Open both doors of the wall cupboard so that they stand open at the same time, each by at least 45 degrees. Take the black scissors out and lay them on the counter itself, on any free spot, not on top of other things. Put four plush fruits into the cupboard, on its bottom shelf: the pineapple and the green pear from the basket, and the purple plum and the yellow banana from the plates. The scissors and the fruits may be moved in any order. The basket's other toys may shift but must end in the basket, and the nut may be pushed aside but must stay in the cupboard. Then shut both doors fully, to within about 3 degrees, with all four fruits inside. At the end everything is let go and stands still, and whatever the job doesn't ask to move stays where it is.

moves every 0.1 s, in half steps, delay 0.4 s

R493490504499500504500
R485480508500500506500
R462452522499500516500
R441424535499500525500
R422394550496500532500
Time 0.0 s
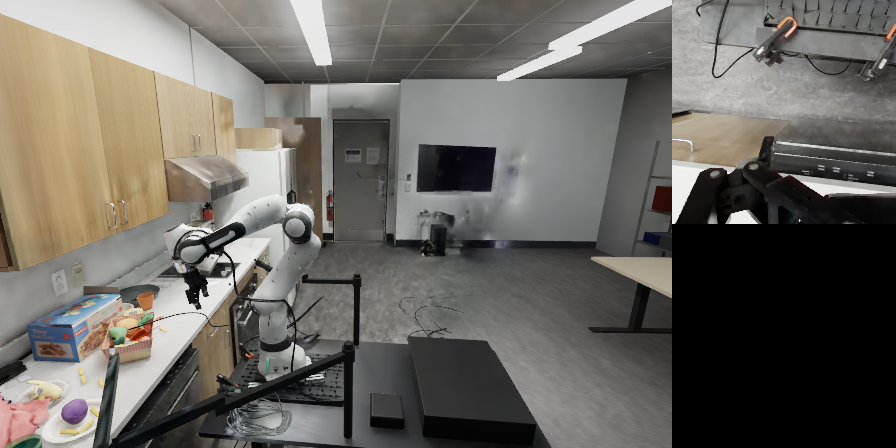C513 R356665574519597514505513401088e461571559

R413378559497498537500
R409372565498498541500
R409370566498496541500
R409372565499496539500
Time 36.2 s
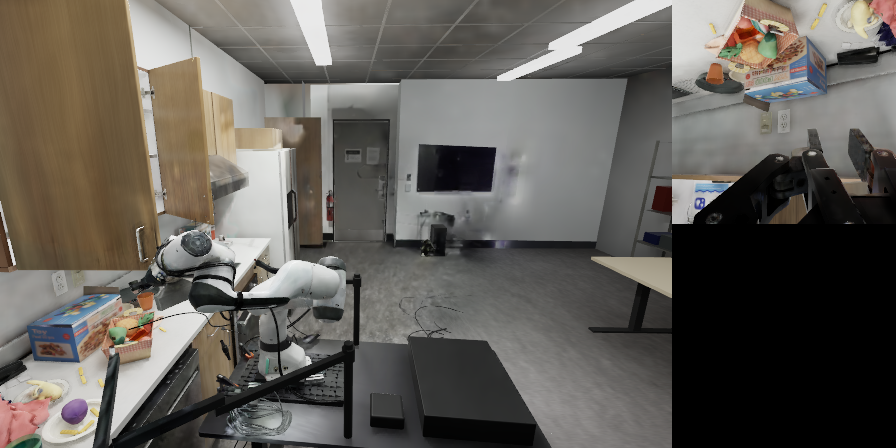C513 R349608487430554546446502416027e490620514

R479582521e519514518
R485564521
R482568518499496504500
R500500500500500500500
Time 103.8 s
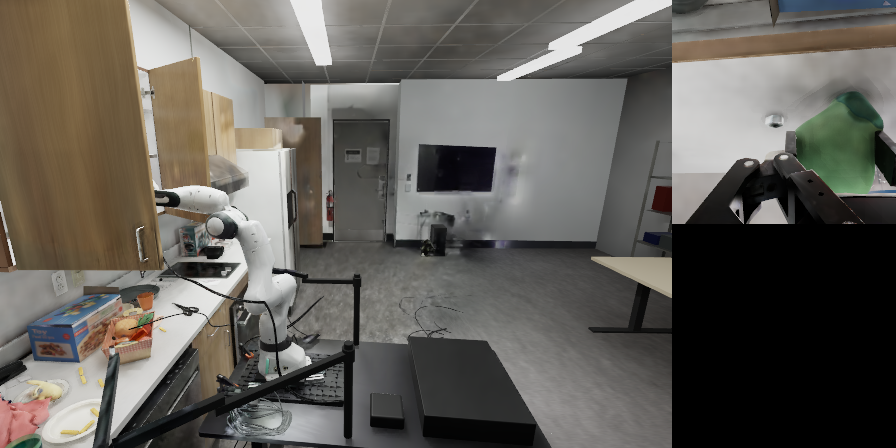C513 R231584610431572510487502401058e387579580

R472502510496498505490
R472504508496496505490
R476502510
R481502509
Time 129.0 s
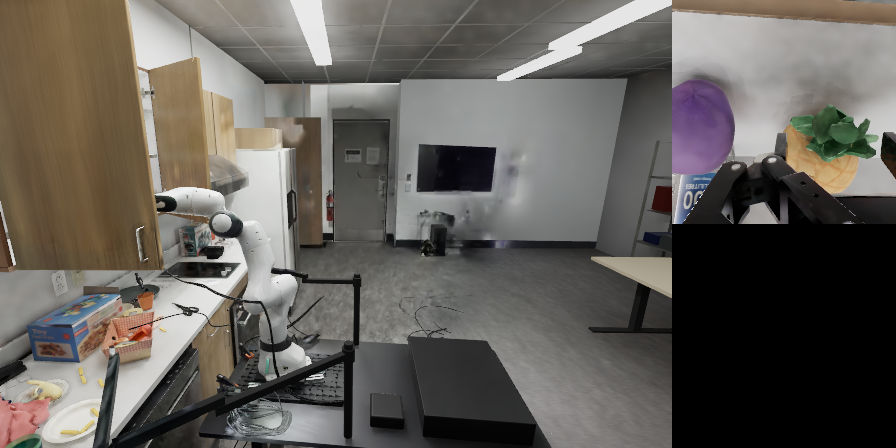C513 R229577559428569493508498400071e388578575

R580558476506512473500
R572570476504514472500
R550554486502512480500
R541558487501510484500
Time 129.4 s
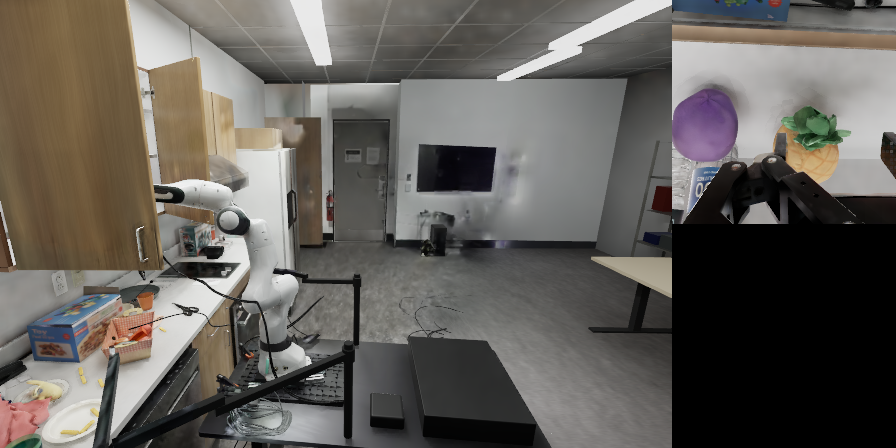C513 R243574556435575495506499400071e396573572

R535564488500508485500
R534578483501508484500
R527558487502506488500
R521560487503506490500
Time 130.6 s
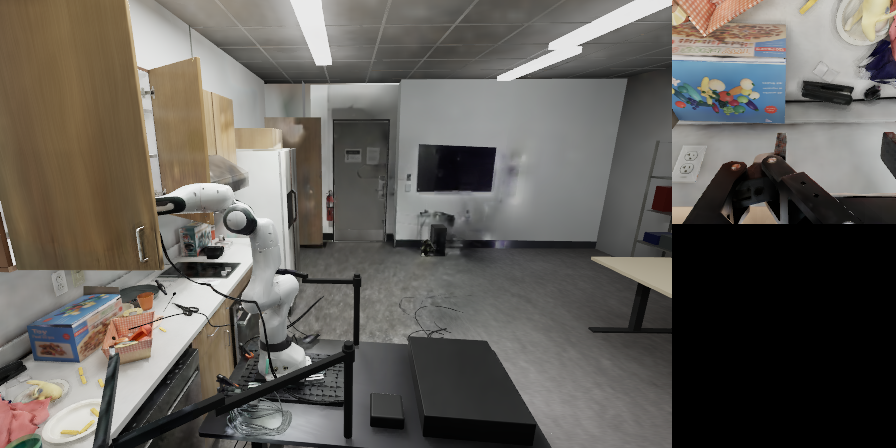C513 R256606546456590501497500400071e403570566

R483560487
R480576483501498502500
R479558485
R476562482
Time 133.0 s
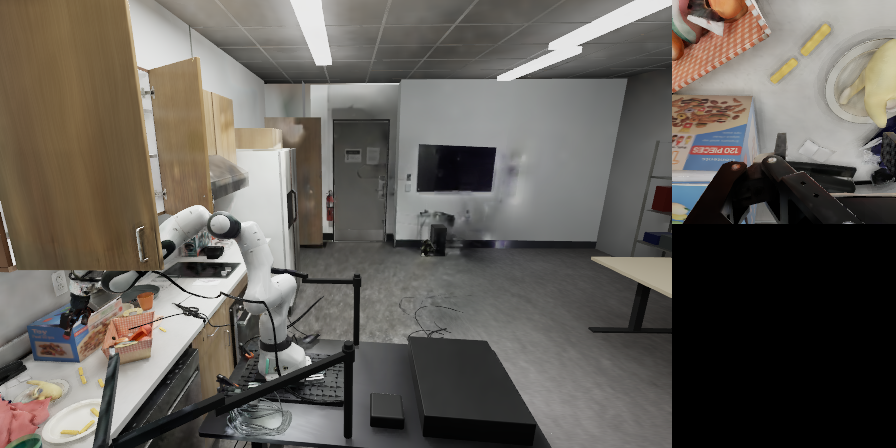C513 R253672531465594502495500400071e382581574

R459556444499504502500
R459560435501506502500
R463550443
R464540445501504502500
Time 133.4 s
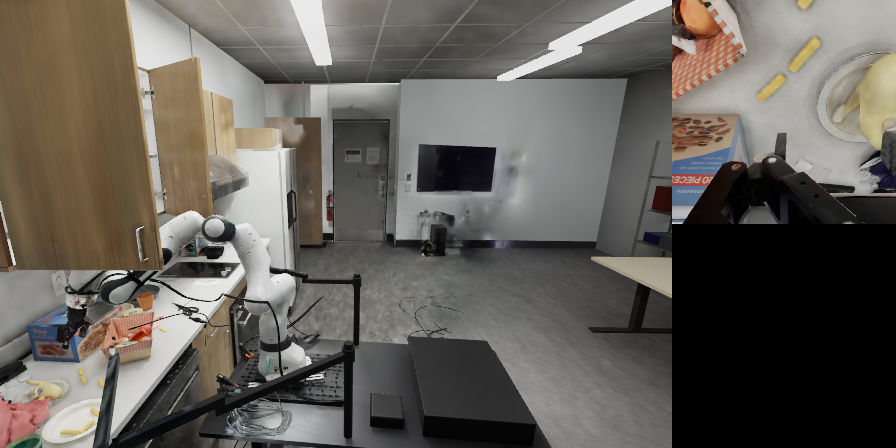C513 R252682526467594502493500400071e377586573

R466528452501504502500
R469520457503506503500
R472518460503506503500
R475516465506504502500
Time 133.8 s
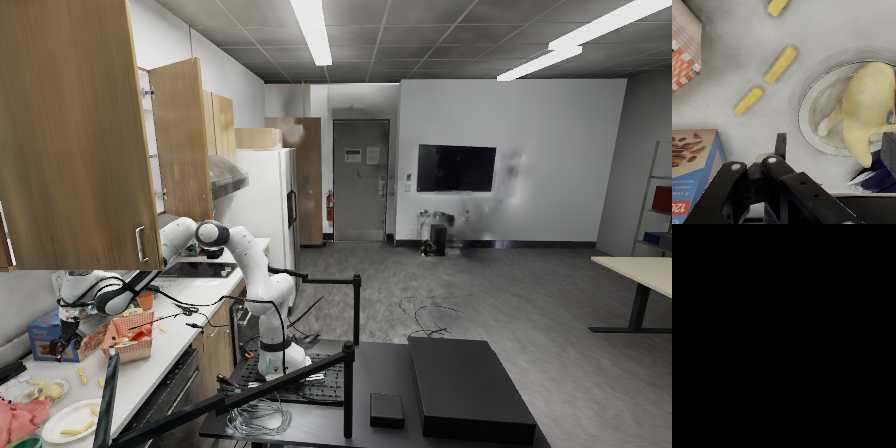C513 R251690518467594503491499400071e372590570

R476514470506504502500
R474512475506502502500
R475512478
R475512478504502501500
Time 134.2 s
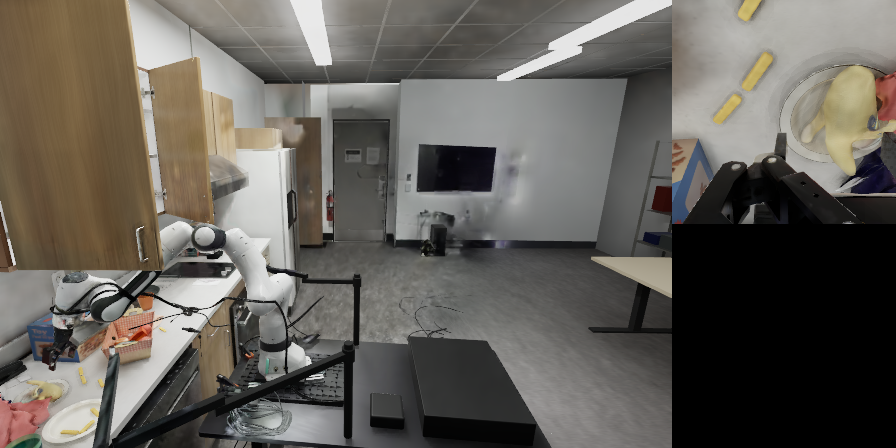C513 R250692512467594502488498401071e369593568

R477512478
R476510482
R477508487505502504500
R478506491505502504500
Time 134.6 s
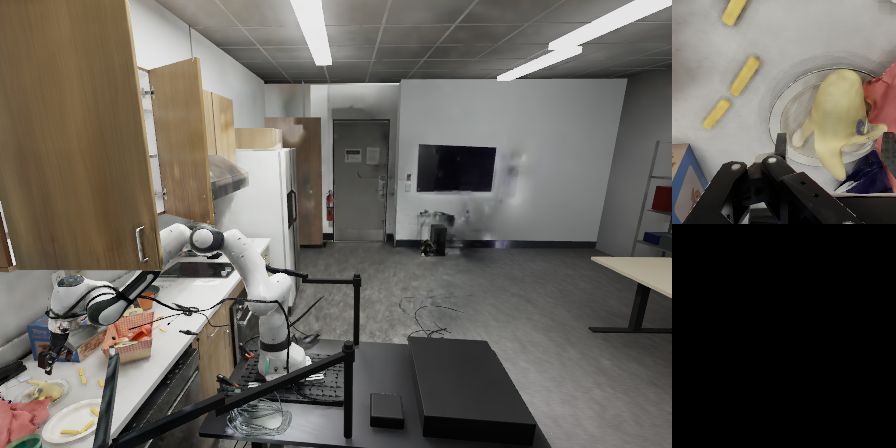C513 R250693510468595503487499401071e368594566

R479506494505500504500
R479504494506500502500
R479504494506500502500
R483504493
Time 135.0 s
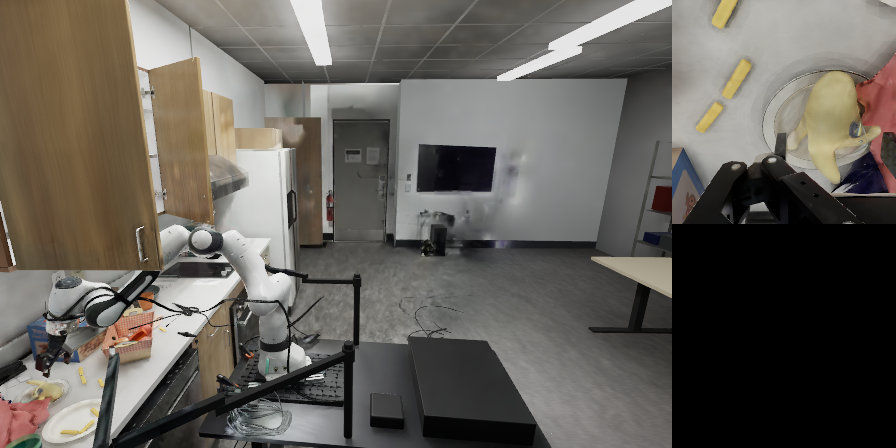C513 R249694508468595503486498401071e367595565

R487504494
R492504498
R498500501
R499498504
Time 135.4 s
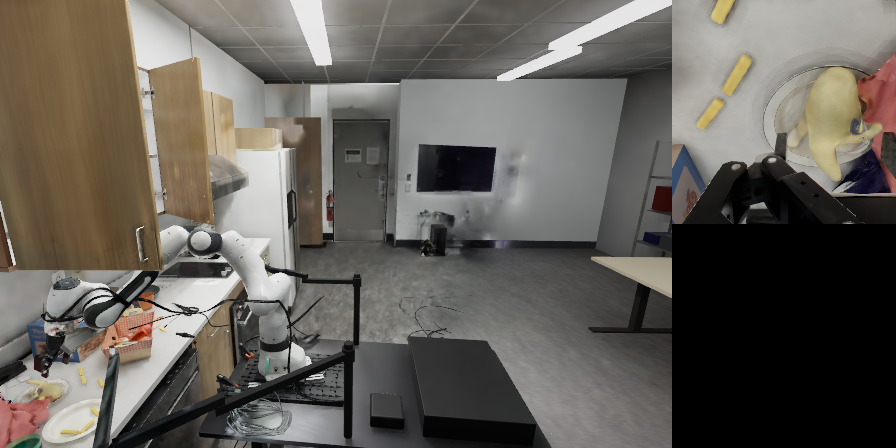C513 R248694508468594504485500401071e366596565

R501498502
R503498503
R504498501
R504500501
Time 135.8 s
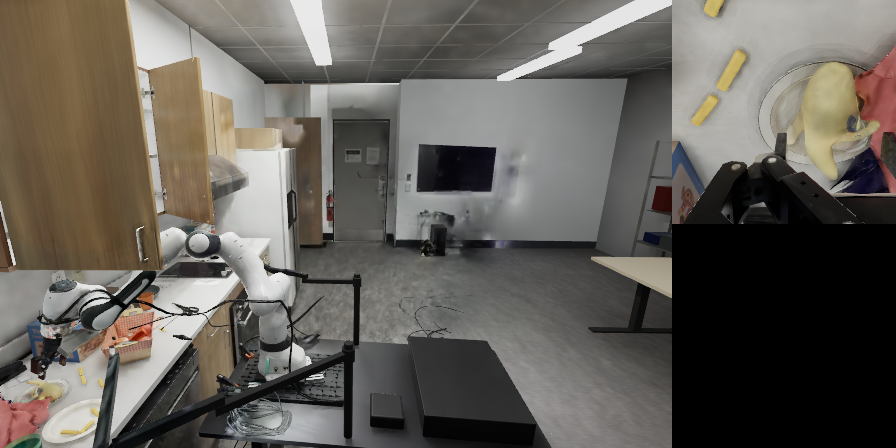C513 R246695507467594505485500401071e365598563

R504500501
R504500501
R504500501
R504500501
R504500501
R504500501
R504500501
R504500501
R504500501
R504500501
R502508499
R499518498
R491540495
R485556493
R481564492
R478562491
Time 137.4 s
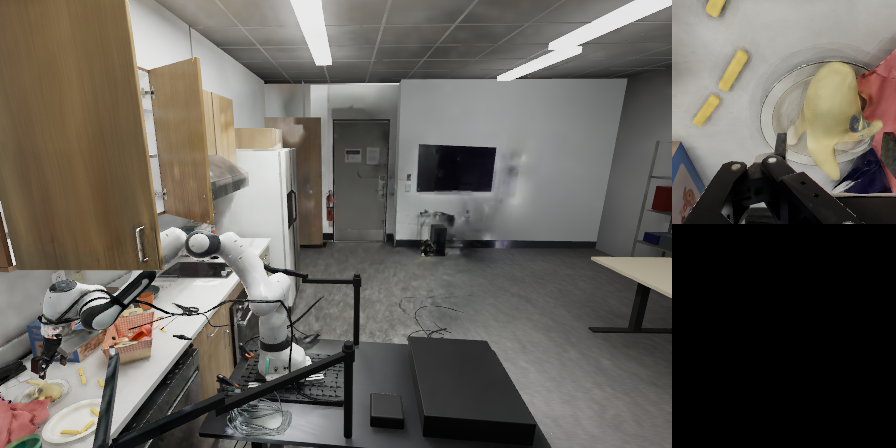C513 R247696507468594506485501401071e365598563

R474552488496500505500
R473540486496500507500
R471532485496500507500
R473526486498502506500
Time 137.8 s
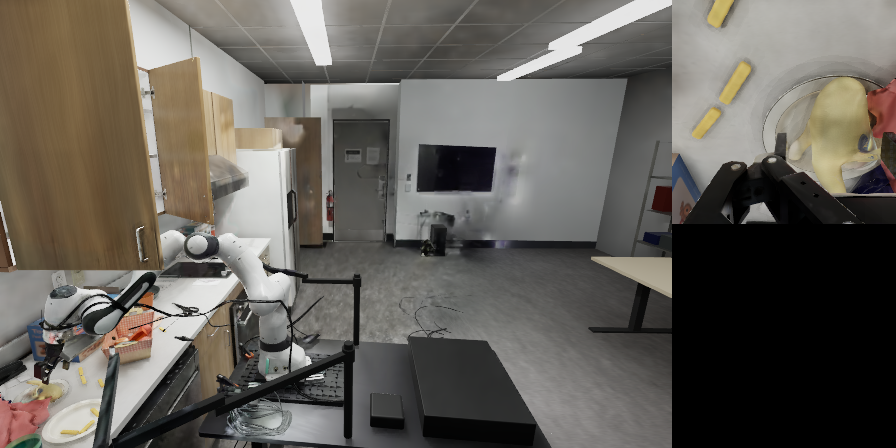C513 R248703508469595507486502401071e363600564

R473524486498502506500
R473522486496502505500
R473524486496502505500
R473520486496502507500
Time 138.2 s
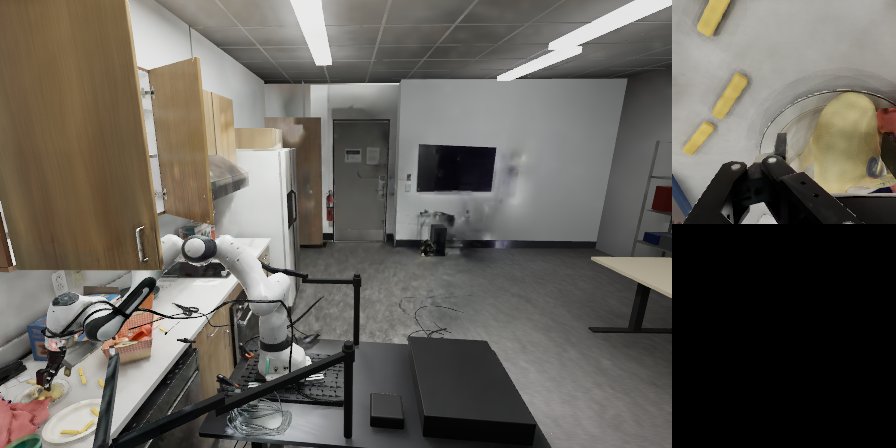C513 R247709508469595506487502401071e361603564

R473516486496502507500
R475510486496502505500
R475506486498502506500
R475504486498502506500
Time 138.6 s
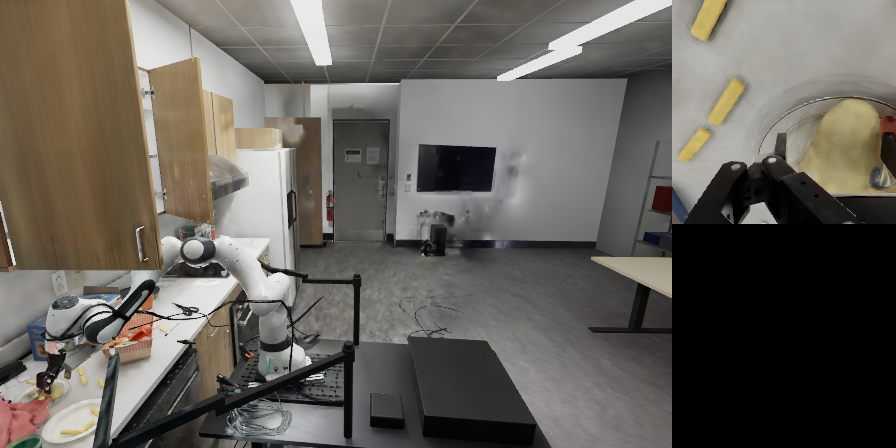C513 R247711508469595506487502401071e360605563

R477504487498500506500
R481506488
R486506492
R490504497
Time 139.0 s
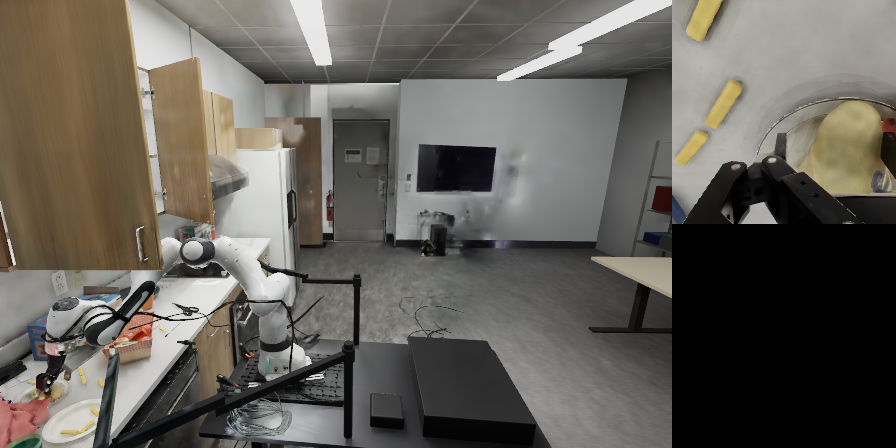C513 R246712508469595506486502401071e360606563

R496502501
hold
R501496502
R504496501
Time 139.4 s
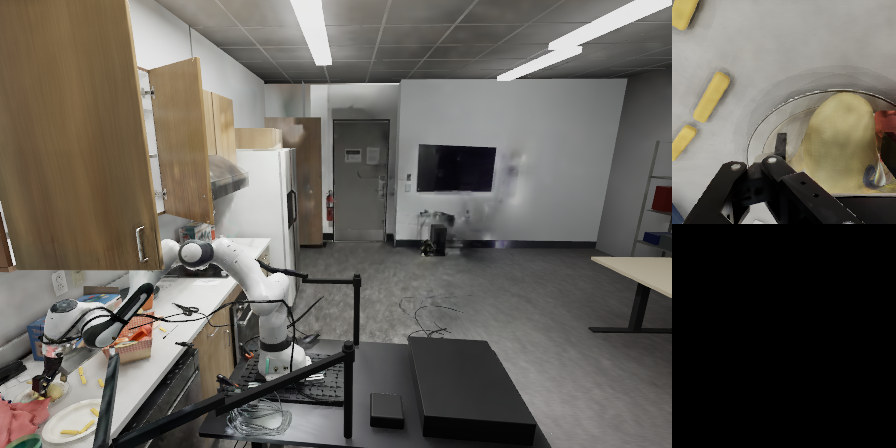C513 R244712506467594506486501401071e359607562

R504498501
R504498501
R504498501
R504498501
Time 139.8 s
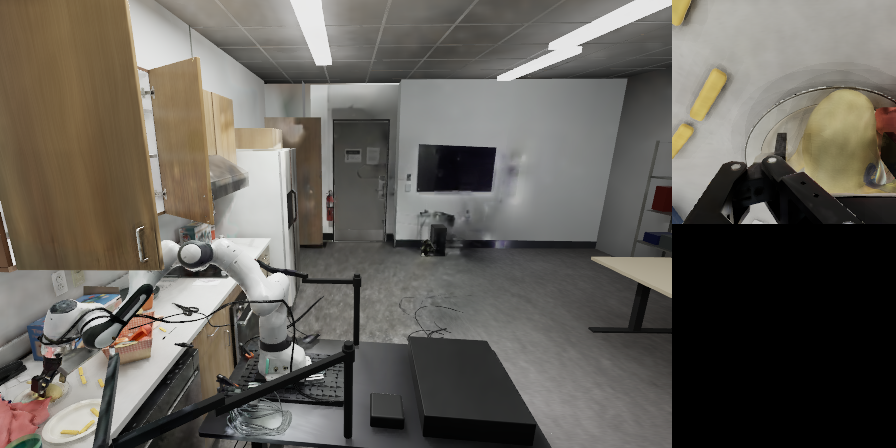C513 R243713506466594505486501401071e359608562

R504498501
R504498501
R504498501
R504498501
R504498501
R504498501
R504498501
R504498501
R504498501
R504498501500500500460
R504498501500500500460
R506500502500500500460
R504500501500500500460
R504500501500500500460
R502500501498502499463
R500500500498502499463
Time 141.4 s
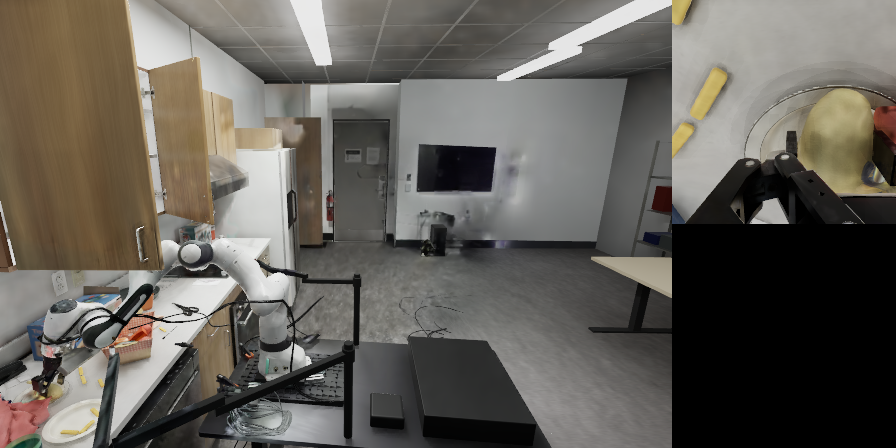C513 R243712506466594505486501401052e359607562

R500500500498502499463
hold
hold
hold
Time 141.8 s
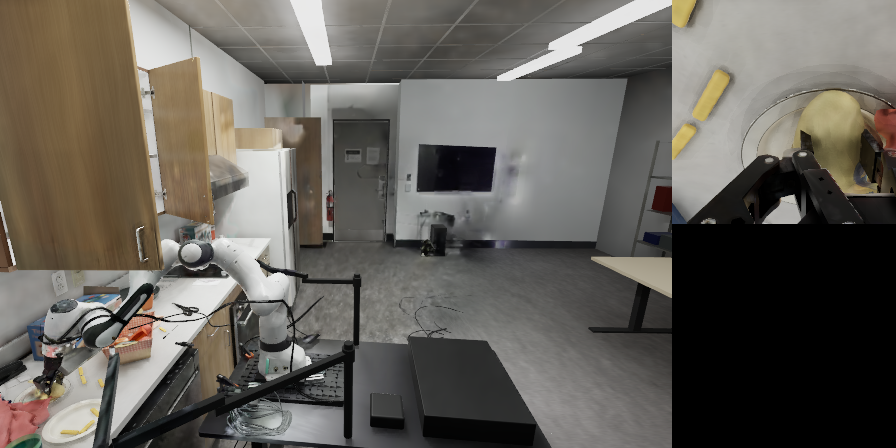C513 R244712507467594505486501401038e359607562

hold
R499488498
R499474498
R498434499
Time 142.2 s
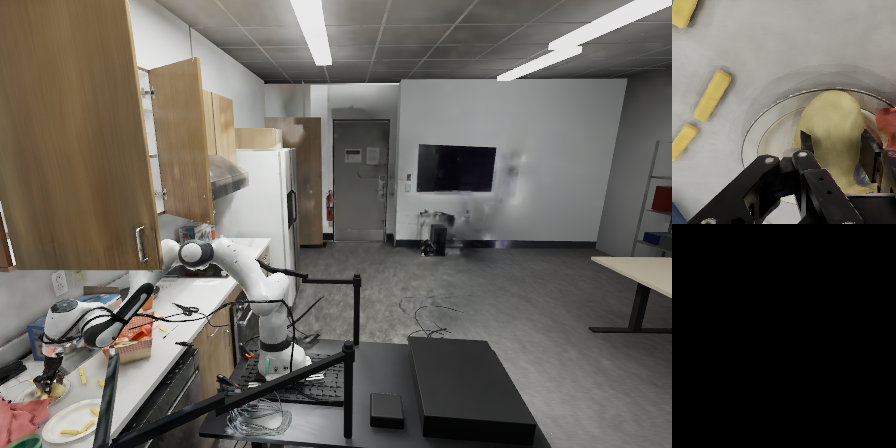C513 R244712507467594505486501401037e359607562

R499398504
R513380541503502503490
R526374579506504508490
R544388616509506511490
R556402638510508516490
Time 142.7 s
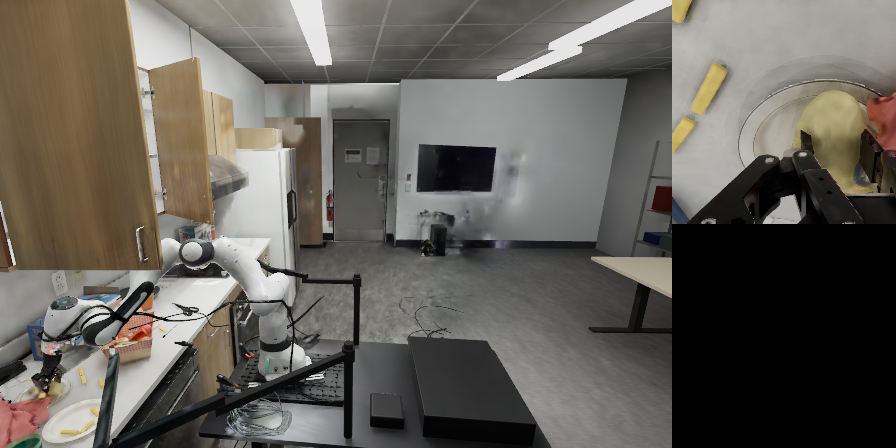C513 R243706506465594504485498401037e361604564

R566402633508508515490
R572394620506510516490
R578378601506508514490
R580366587507508512490
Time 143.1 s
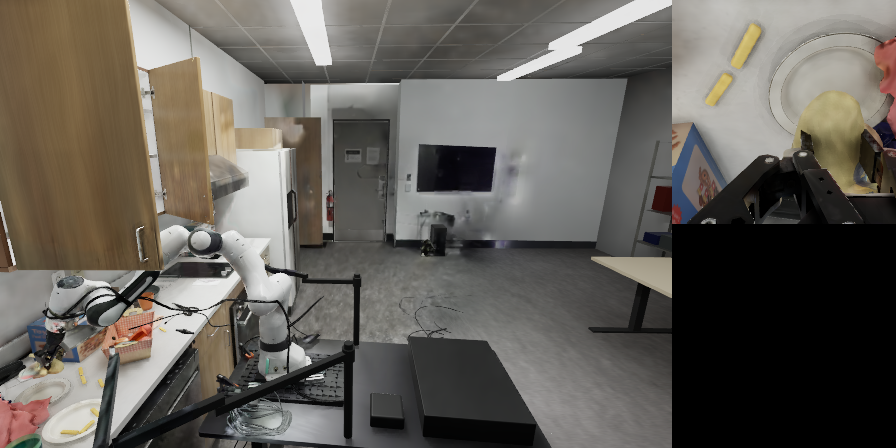C513 R244688518459591507482499402037e370593568

R579356576507504512490
R577352569509500511490
R576348567509498511490
R575348564509498511490
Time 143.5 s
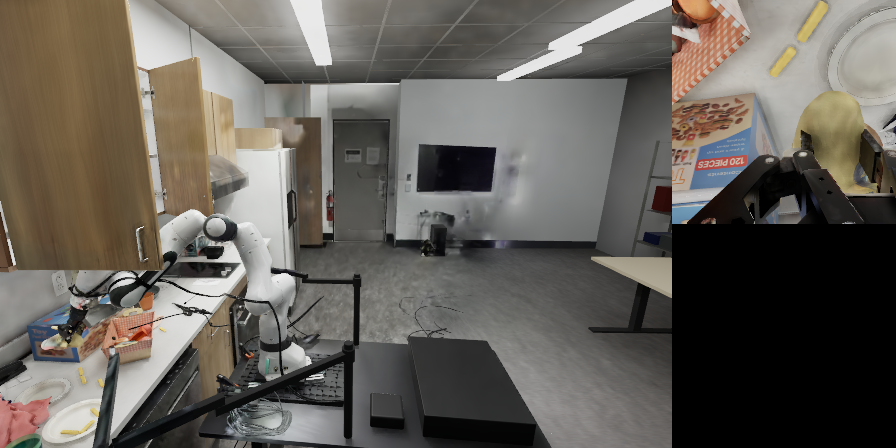C513 R250675533453588509478498403037e383581571

R570344559511498512490
R567340554511496512490
R559334545511494512490
R554330542509490511490
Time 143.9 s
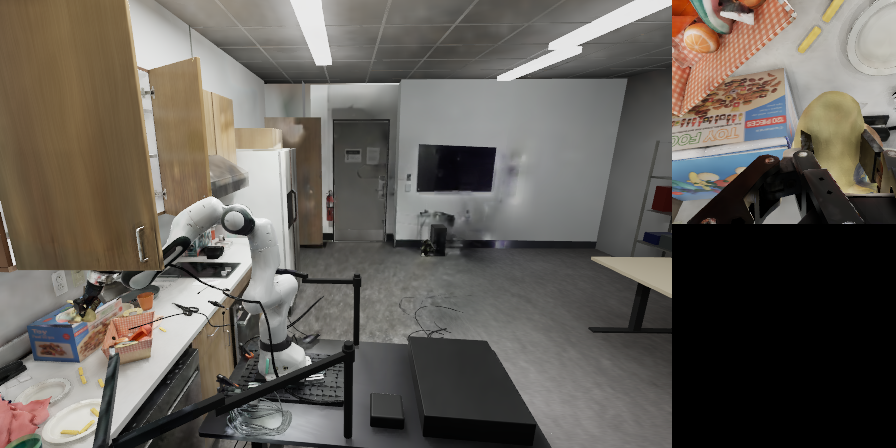C513 R261652543448585511475497403037e405569564

R542328527509486511490
R531328514507482511490
R507328490506474508490
R487328473502468507490
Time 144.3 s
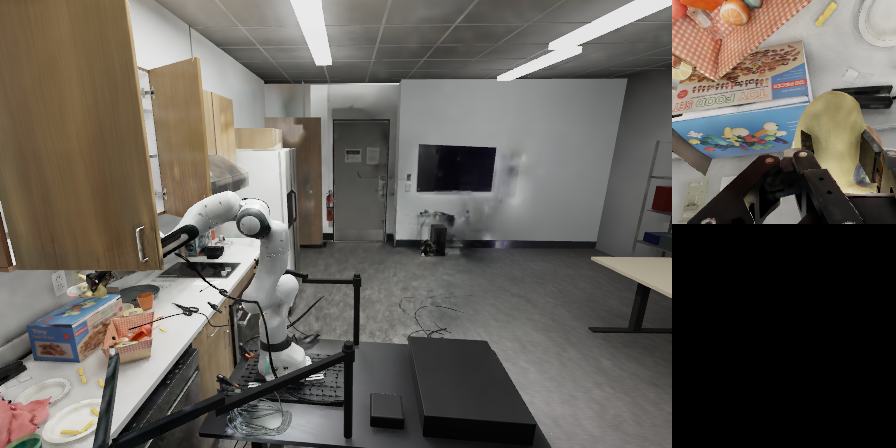C513 R268629551442581514475499403037e423566552

R454338451500460506490
R432348435500454506490
R404366423498450506490
R385378417496448505490
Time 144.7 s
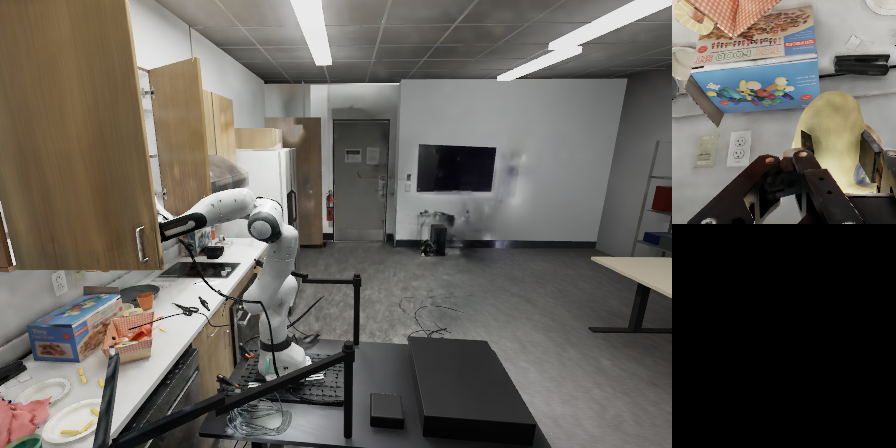C513 R272605553436575513482501402037e432566549

R402416439495460503490
R398438450494466500490
R400452457496470499490
R395452454498470499490
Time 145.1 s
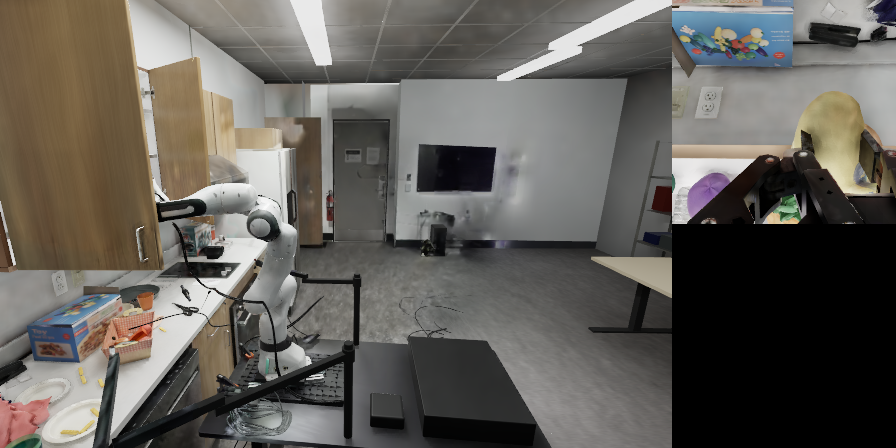C513 R265585544430571503499503400037e427566552

R411456463498474499490
R405472469498480499490
R396486477498484499490
R390496477498486499490
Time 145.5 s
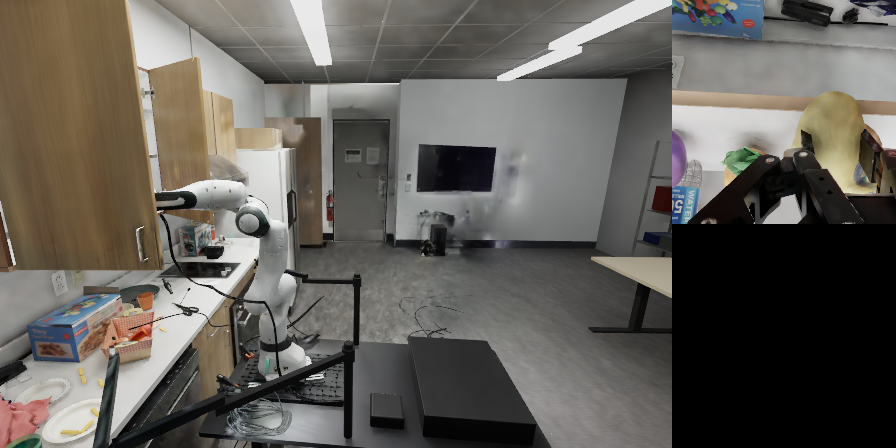C513 R255579539429570494510501400037e416566558

R402500479496490499490
R413510484494492498490
R428516489494494498490
R440518492494496498490
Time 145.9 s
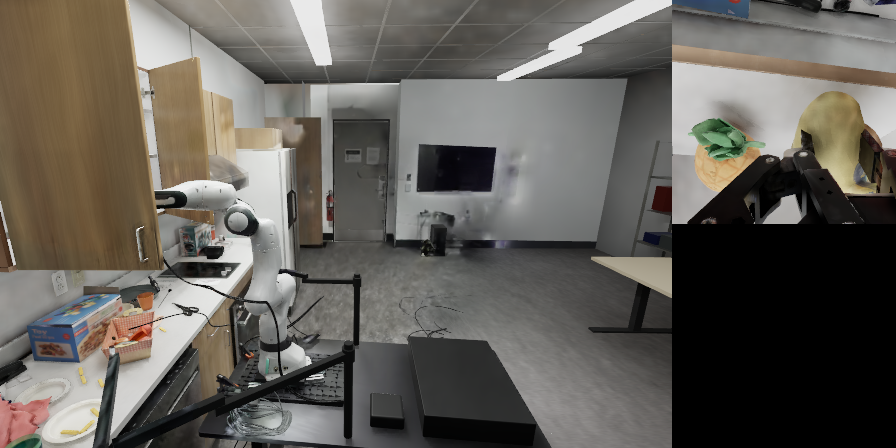C513 R243577534429570490518503402037e401570563

R450516493
R458512494
R464510495
R466508496
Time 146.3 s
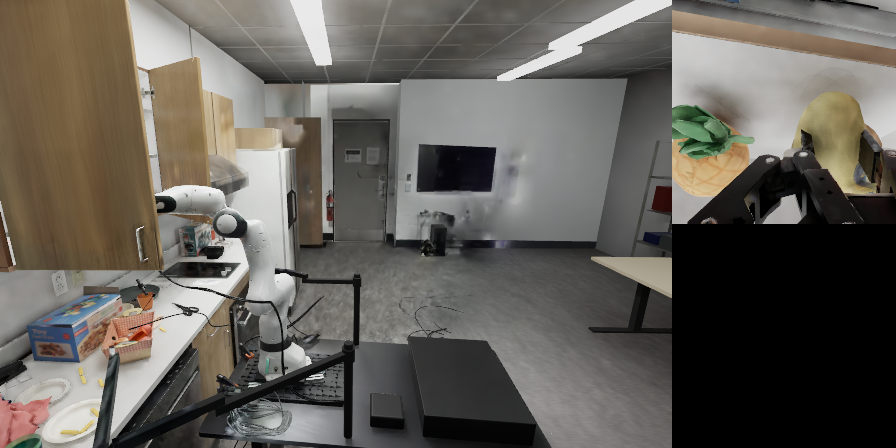C513 R233581532430570487520502402037e391575566

R468506496
R468506496
R468506496
R471504500
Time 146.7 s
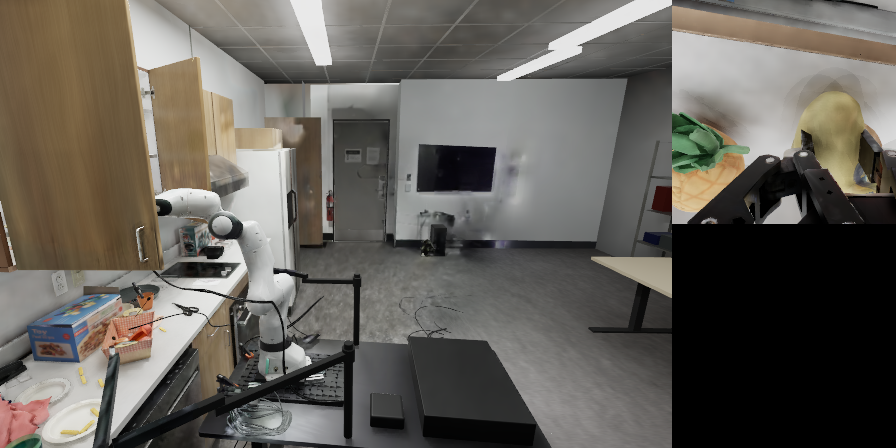C513 R230584531430570486521501402036e386578566

R475500501
R477498501
R479496502
R481496501
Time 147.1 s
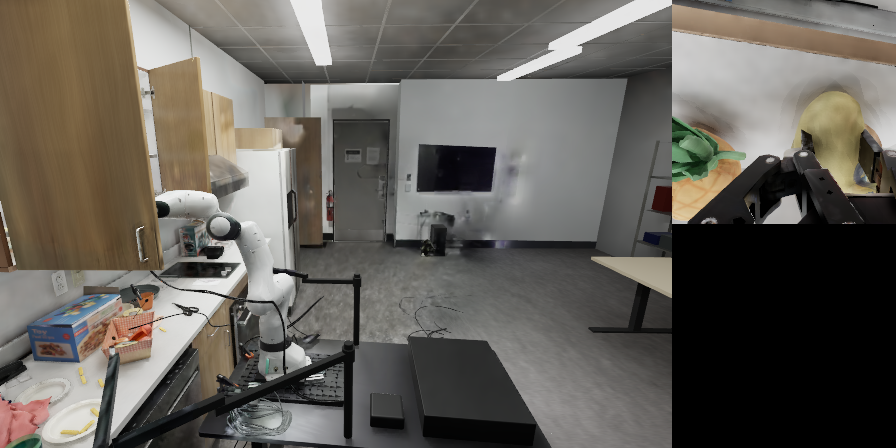C513 R228585530430570486521501402036e385579567

R484496504
R488494505
R494494506
R498494506
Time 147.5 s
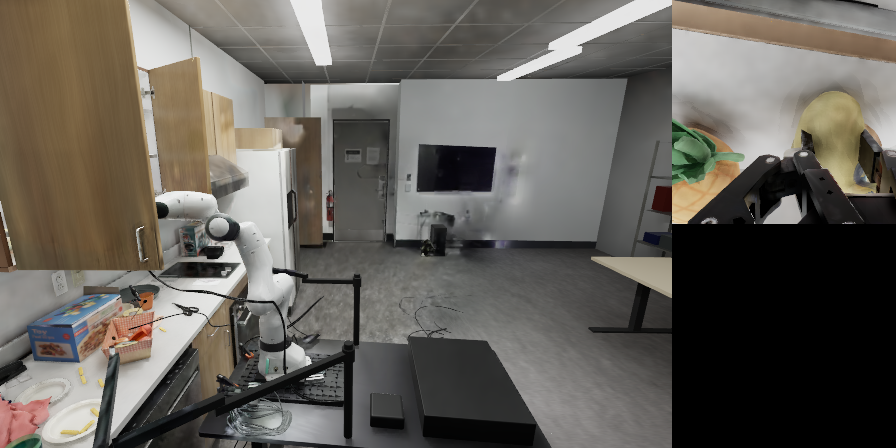C513 R227586530430570485521501402036e383580567

R501494502
R504494501
R504496501
R504496501
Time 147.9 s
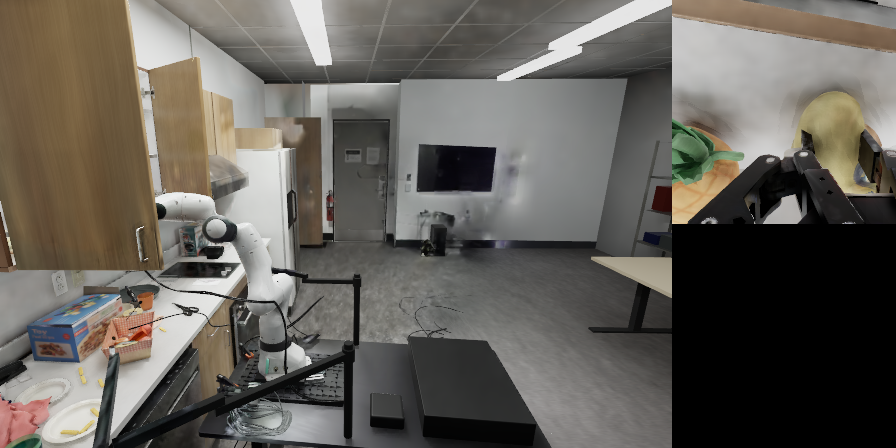C513 R225586530430570485521500402036e381582566

R504498501
R504498501
R504498501
R504498501
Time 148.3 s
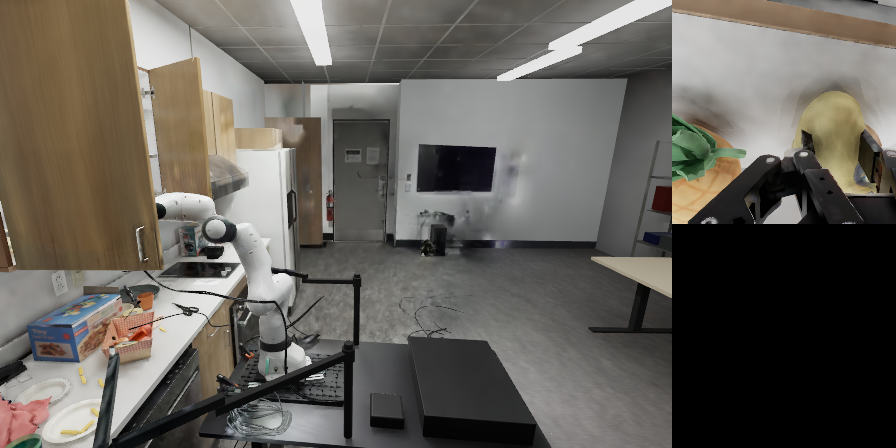C513 R225585530430570485521500402036e380582566

R504498501
R504498501
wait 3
R502504501
R502504501
R502504501
R502504501
R502504501502500501535
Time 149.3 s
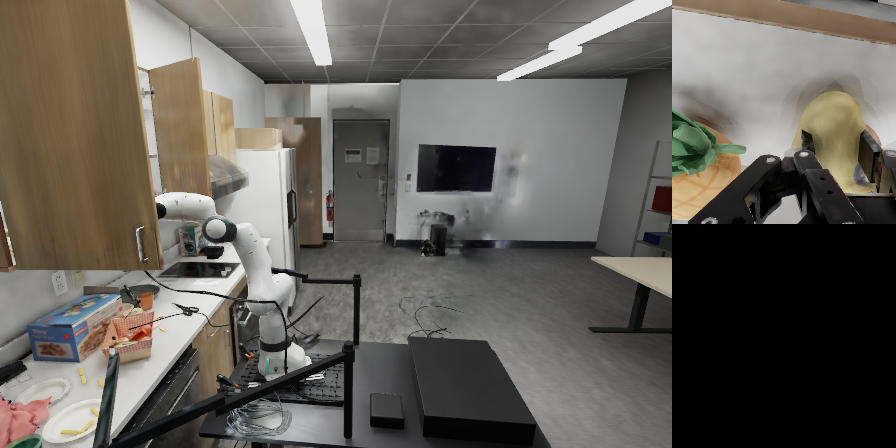C513 R225585530430570485521500402036e381582566

R502504501500500500535
R501502502500500500535
R501500502500500500527
R499498502500500500518
R500498500500500500508
hold
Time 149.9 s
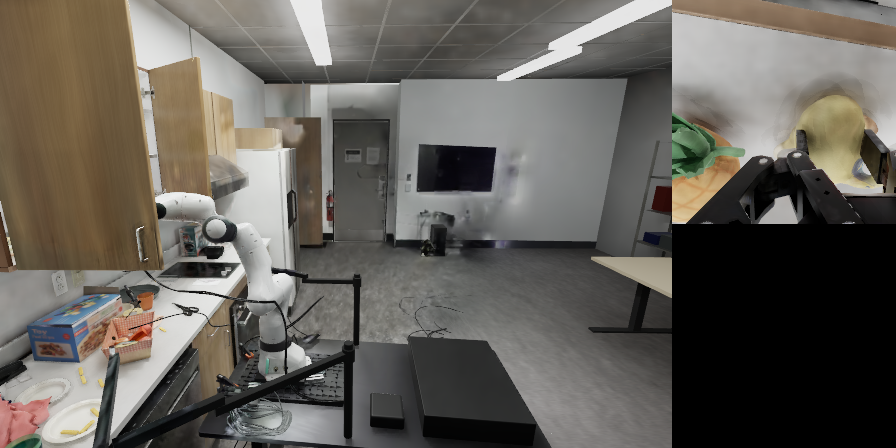C513 R225585530430570485521500402048e381582566

hold
hold
hold
hold
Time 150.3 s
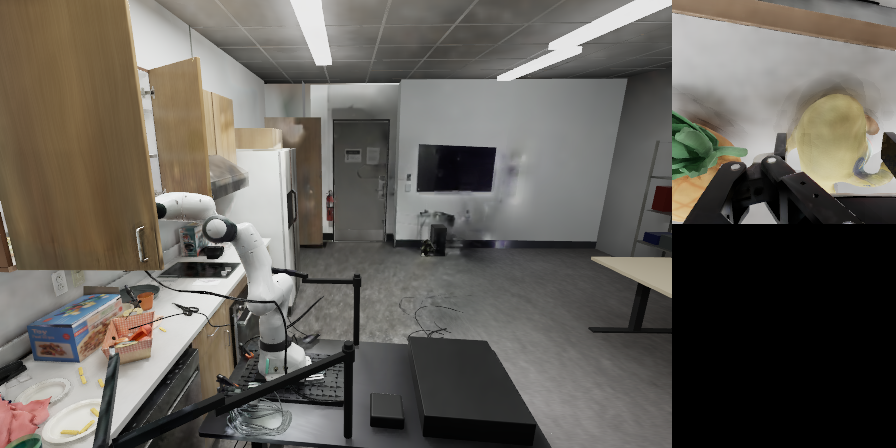C513 R226585531430570485521501402071e381581566

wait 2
R506490500
R515478500
R540452506
R565428513
R586430520
R599446524499500498500
R605466527501502496500
R580490520
R581504522501504496500
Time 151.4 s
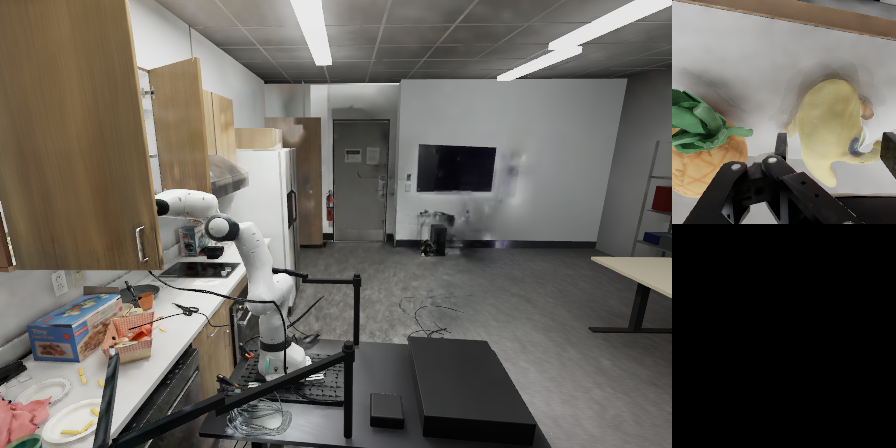C513 R231576532429569486521501402070e386578566

R584510526499504496500
R591510532499506496500
R573504528
R577504530502506501500
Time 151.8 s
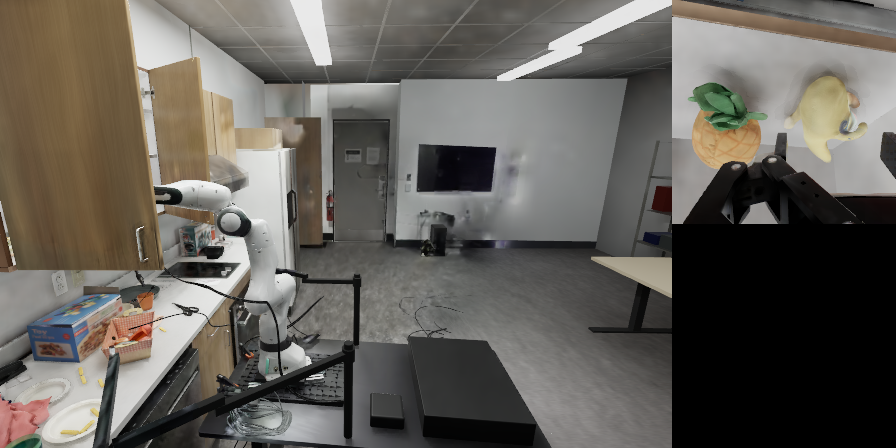C513 R243570536430570487520501402070e399571565

R581504531502506501500
R589504537500506500500
R571502534501506502500
R579504530501508502500
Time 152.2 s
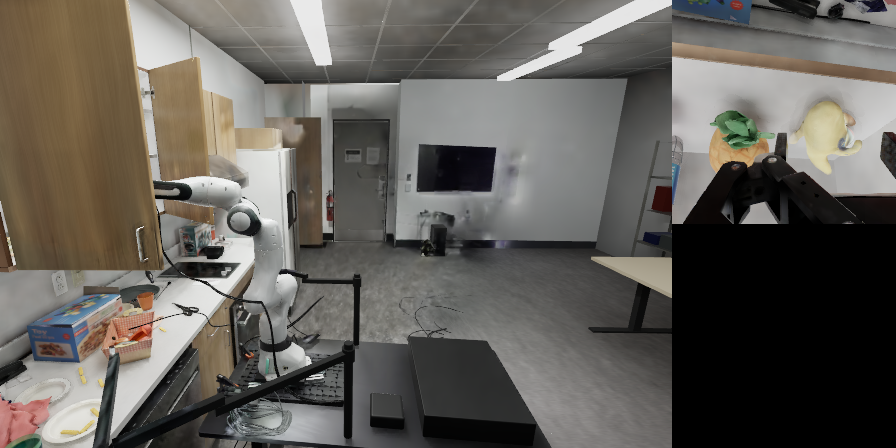C513 R253571539432572487519500402070e410568561

R584506526500508500500
R594508527500508500500
R576506519
R582508512500506500500
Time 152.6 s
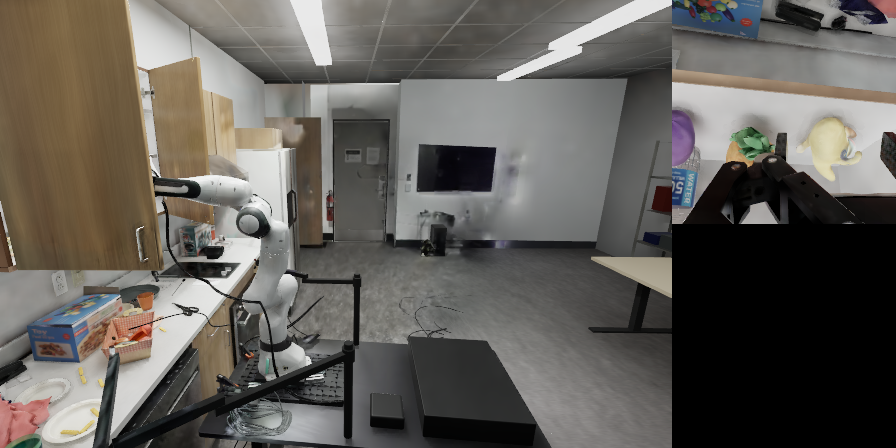C513 R265571544432572490516501401070e423566554

R586510505498506499500
R596512502498506499500
R577510500
R581510495498504501500
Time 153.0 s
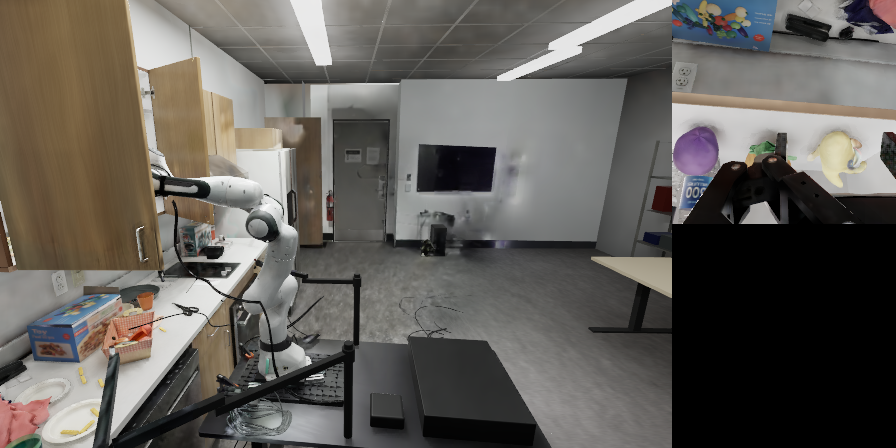C513 R276571548431572493512502401070e434566548

R584514492498506501500
R593516490498506501500
R574512491
R577512486497506503500
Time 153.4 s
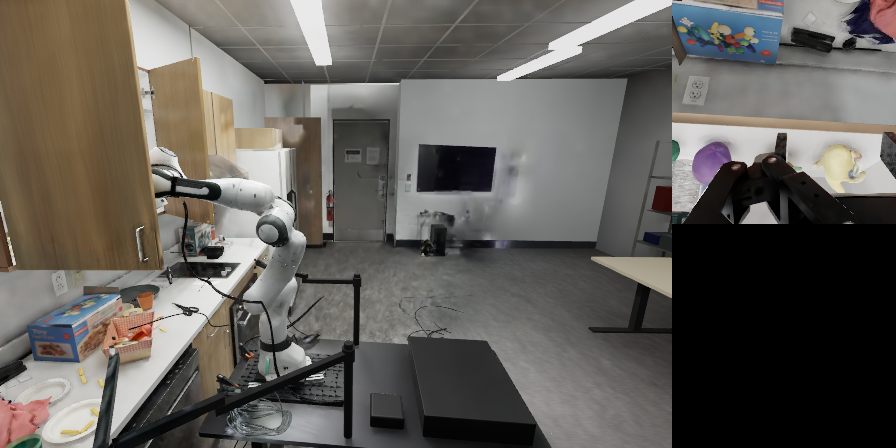C513 R288572549432573496508502400070e445569543

R581514483495506503500
R590518479495508503500
R572514482495508503500
R576514477495510503500
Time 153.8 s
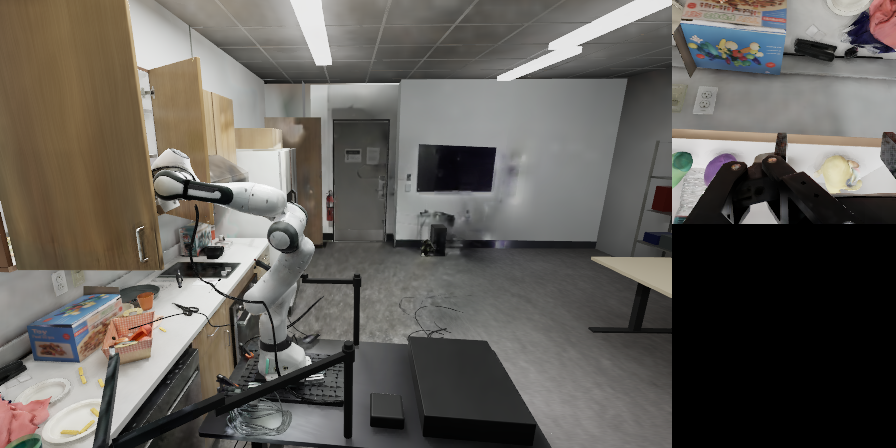C513 R299573549431573498506503400070e454572539

R579516474495512503500
R586518470493512502500
R566514474493510502500
R571512473495510503500
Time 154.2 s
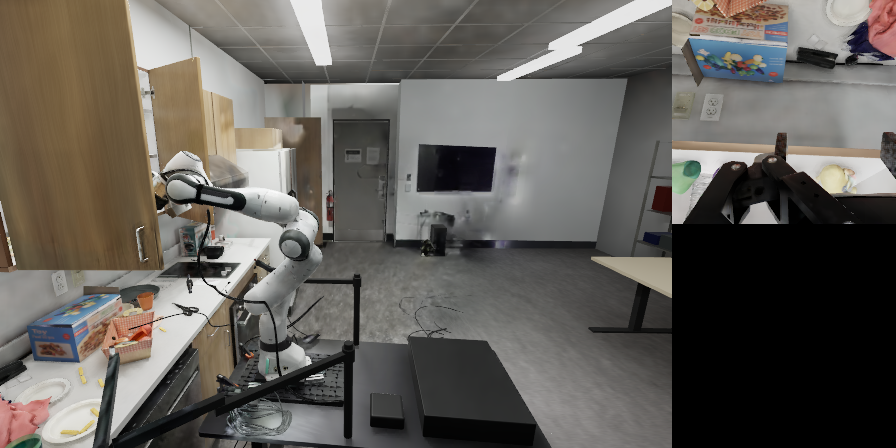C513 R311575547431572501503504400070e466579535

R574514470495510503500
R583516467495512503500
R565510472495510503500
R569508471494512505500
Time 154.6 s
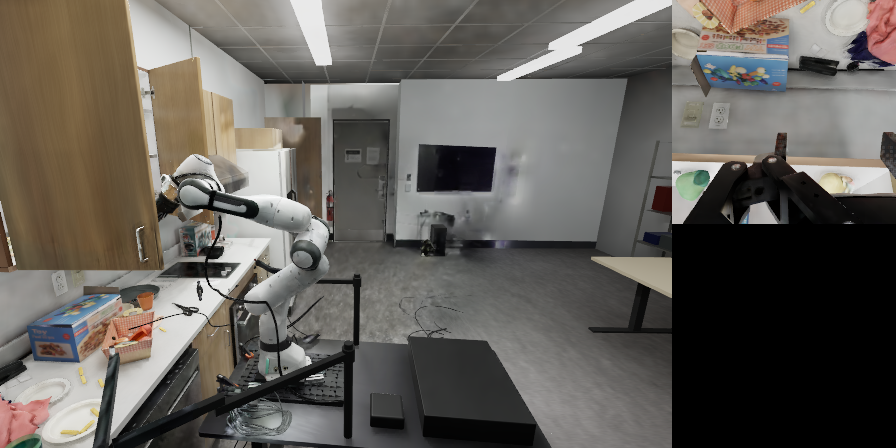C513 R323577544430572503499503400070e475586532

R574508470496514505500
R583508467496514505500
R564506474497512503500
R568502470498514506500
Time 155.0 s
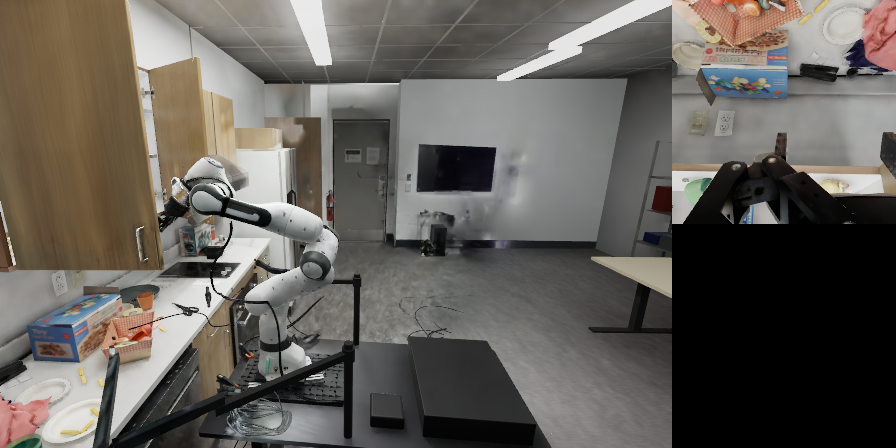C513 R334579540430571505495503400070e484594530

R570498469498516506500
R578496463500518506500
R560496468501516504500
R562488462502516507500
